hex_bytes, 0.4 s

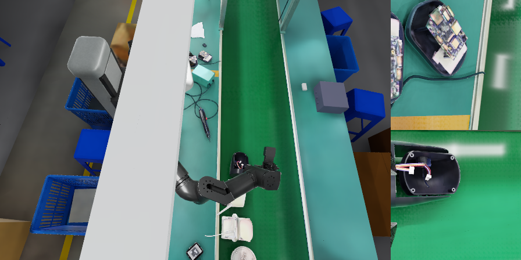R 330 1171 272, -1 93 38, 99 7 -14, 51. L -16 1330 1171, 78 62 8, 10 0 -100, 69. Camera 1368, 0 92 39, 100 0 0

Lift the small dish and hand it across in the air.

6D76BB74D6D2843AEE06280B7FE7BF800800800003
